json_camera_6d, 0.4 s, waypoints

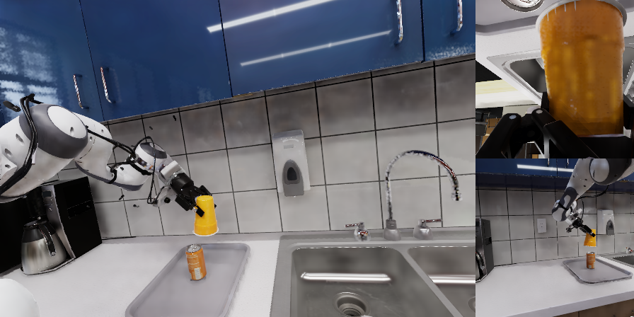R -104 181 810, 73 62 -30, 48 -14 87, 67. Camera 469, -14 -98 -11
{"arm": {"position": [-0.104, 0.181, 0.810], "rotation": [-0.495, 0.774, 0.396, 0.479, -0.137, 0.867], "gripper": 0.067}}

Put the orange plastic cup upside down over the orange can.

{"arm": {"position": [-0.154, 0.190, 0.766], "rotation": [-0.382, 0.847, 0.371, 0.482, -0.161, 0.862], "gripper": 0.026}}
